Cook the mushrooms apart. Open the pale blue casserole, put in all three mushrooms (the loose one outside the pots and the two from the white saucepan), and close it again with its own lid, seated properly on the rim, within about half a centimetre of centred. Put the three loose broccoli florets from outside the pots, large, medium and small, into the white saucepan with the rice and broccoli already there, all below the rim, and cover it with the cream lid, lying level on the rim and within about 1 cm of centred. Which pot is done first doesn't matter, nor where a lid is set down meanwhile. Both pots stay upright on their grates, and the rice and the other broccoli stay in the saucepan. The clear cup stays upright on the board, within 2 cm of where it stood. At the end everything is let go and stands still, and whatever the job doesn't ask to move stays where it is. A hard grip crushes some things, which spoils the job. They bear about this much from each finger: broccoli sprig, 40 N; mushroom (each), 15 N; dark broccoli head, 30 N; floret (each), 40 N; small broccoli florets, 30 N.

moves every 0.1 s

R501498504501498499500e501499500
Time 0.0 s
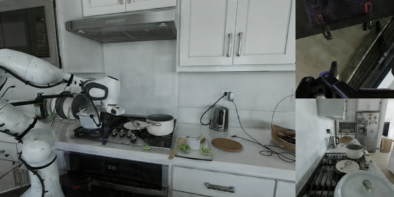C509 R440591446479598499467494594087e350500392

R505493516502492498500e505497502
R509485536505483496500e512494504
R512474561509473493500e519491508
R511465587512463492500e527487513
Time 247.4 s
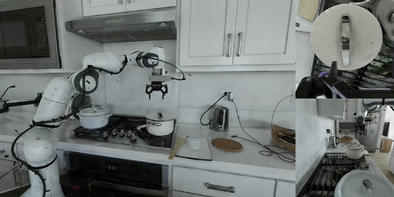C509 R517546513498599513400499493087e423509439

R504500502
R502499501
hold
hold
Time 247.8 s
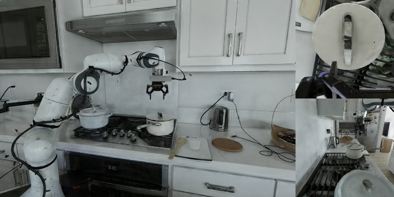C509 R518546514499599514400500494087e423510440

hold
hold
hold
hold
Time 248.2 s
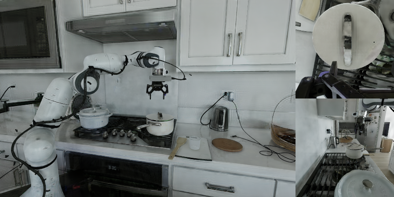C509 R518546514499599514400500494087e424510440

hold
hold
hold
hold
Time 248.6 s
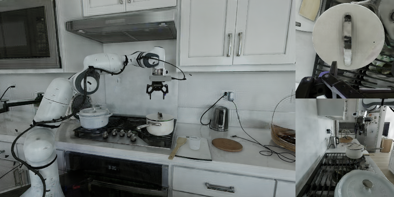C509 R518546514499599514400500494087e424510440

hold
hold
hold
hold
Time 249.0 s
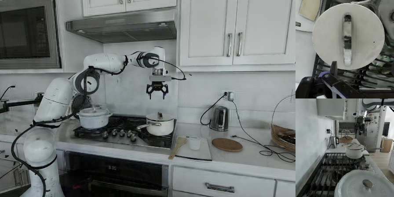C509 R518546514499599514400500494087e424510440

done
